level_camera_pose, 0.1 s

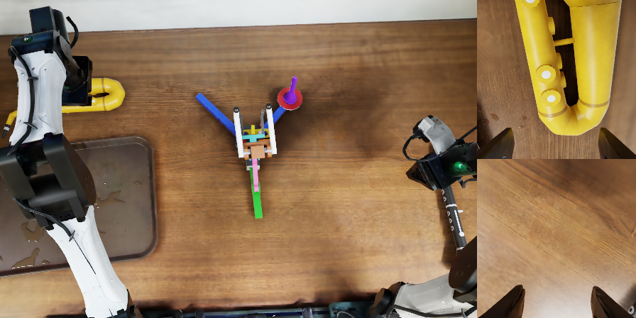R 380 779 276, -29 94 18, 83 15 53, 45. L -354 783 469, -10 96 25, -3 -25 97, 56. Camera 890, 0 93 36, 100 0 0
R595695319471594518583515553045 L412696367490596525497475597056

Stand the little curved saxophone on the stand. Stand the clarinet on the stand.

R605698318485599507592512536045 L410703367494598521486479597056
